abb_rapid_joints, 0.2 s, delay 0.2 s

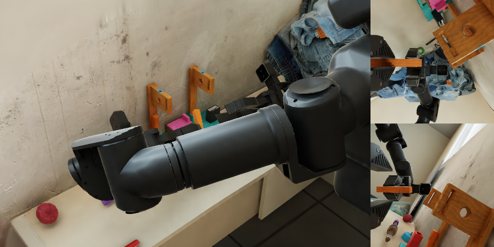R joints -59 -51 108 -99 -118 -14 50, 388 31 149, 17 97 17, 53 6 -85, 49. L joints 103 114 72 -89 100 23 -62, 384 137 144, -7 -98 -16, -53 -10 84, 14. Camera -318 775 904, 60 -51 -61, -65 -76 0
T_ROB_R: MoveAbsJ [-59.2,-50.9,108.2,-99.2,-118.0,-13.9,50.0], vmax, fine, tool0;
T_ROB_R: g_MoveTo 49.3;
T_ROB_L: MoveAbsJ [103.4,114.2,72.4,-89.4,100.0,22.8,-61.9], vmax, fine, tool0;
T_ROB_L: g_MoveTo 13.6;

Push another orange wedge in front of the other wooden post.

T_ROB_R: g_MoveTo 49.8;
T_ROB_L: MoveAbsJ [101.2,115.9,68.9,-89.5,101.8,21.2,-62.5], vmax, fine, tool0;
T_ROB_L: g_MoveTo 0.0;
